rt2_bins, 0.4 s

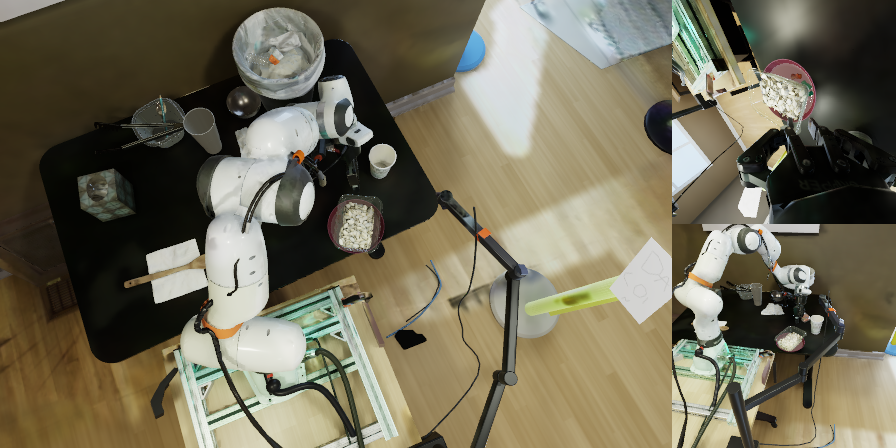R 357 -408 120, -59 -1 -80, 77 -31 -56, 33. Camera -93 -168 1341, 28 -11 -95, -36 -93 0

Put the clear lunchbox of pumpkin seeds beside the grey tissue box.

0 127 124 125 126 131 121 158
